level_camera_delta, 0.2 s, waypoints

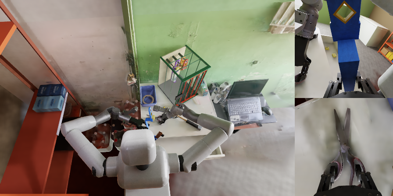R 98 1225 536, -41 91 12, 29 0 96, 43. L -12 1084 419, 93 16 -34, -25 -42 -88, 30. Camera 1241, -1 85 52, 100 1 0

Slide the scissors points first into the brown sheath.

R500500500500500500499 L500500500500500500470
